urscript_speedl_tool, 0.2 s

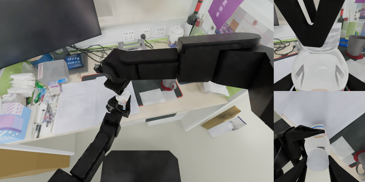R -69 450 269, 0 100 0, 47 -1 88, 38. L -63 523 278, 31 0 95, 95 0 -31, 55. Base. Camera 629, 0 86 50, 100 0 0

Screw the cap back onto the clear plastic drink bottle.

speedl(in_tool([0.001, -0.002, 0.005, 0.00, 0.03, 1.43]), a=5) # right
rq_move(255) # right
speedl(in_tool([0.000, 0.000, 0.000, 0.00, 0.00, 0.00]), a=5) # left
rq_move(217) # left
set_base([0.000, 0.000, 0.00])
